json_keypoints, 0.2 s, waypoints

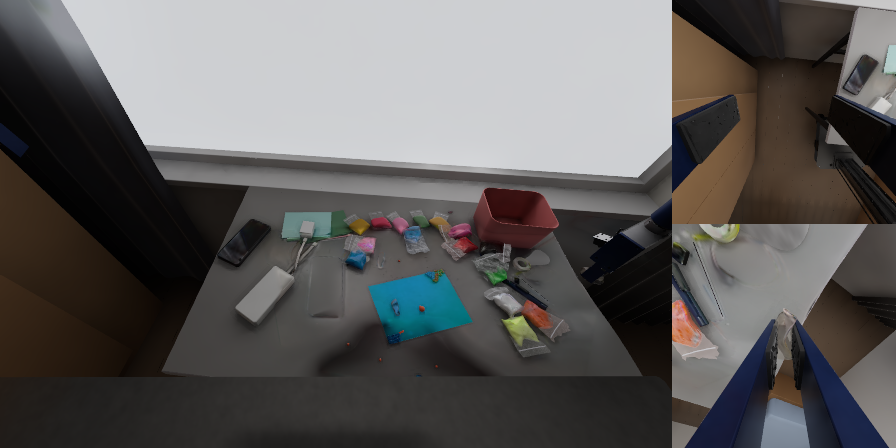R 461 -622 70, 0 0 -100, 41 -91 0, 11. L 531 593 376, 18 0 -98, -1 -100 0, 86. Base. Head 0 49. Camera 117 -2 646, 66 0 -75, 0 -100 0
{"right": {"points": [460.9, -622.1, 189.9, 454.4, -607.6, 70.0, 467.1, -635.7, 69.9]}, "left": {"points": [508.7, 592.5, 493.8, 530.2, 539.8, 375.6, 531.0, 645.7, 376.0]}, "base": [0.0, 0.0, 0.000], "head": [0.000, 0.848]}

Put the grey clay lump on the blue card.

{"right": {"points": [459.9, -619.0, 189.8, 453.3, -604.9, 69.9, 465.9, -632.1, 69.7]}, "left": {"points": [508.5, 592.4, 493.7, 530.3, 539.8, 375.5, 531.0, 645.8, 376.0]}, "head": [0.000, 0.846]}
